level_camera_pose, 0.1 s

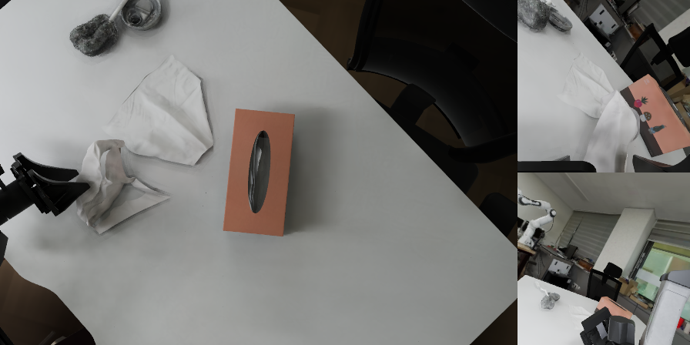R -363 1161 94, 78 23 59, 53 -74 -41, 74. Camera 1220, 0 100 10, 100 0 0
R409790273578523559553426459074

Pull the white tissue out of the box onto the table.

R409790273578523559553426459073
